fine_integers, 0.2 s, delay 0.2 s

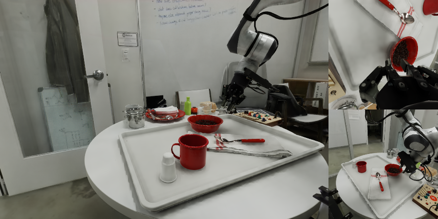R 636 -121 114, 10 47 -88, 17 86 48, 32. Camera 124 483 300, 86 -45 -25, -47 -88 -3
63592,-12128,11362,2945,29804,7660,3158

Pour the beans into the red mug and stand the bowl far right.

64755,-12243,10318,2960,29558,8474,3232
